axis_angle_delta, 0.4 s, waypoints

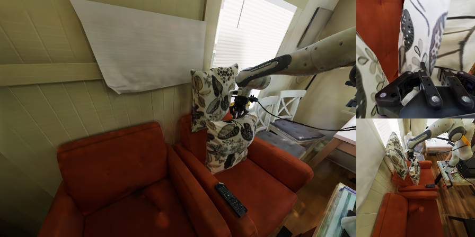R 636 -51 135, -14 22 -96, -99 -2 14, 25. Camera 256 663 548, 73 -45 -52, -50 -86 3

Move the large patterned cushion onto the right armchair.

position: 0.5 -0.4 -0.9; rotation: 0.51 -0.82 -0.24 0.5; gripper: 0.0
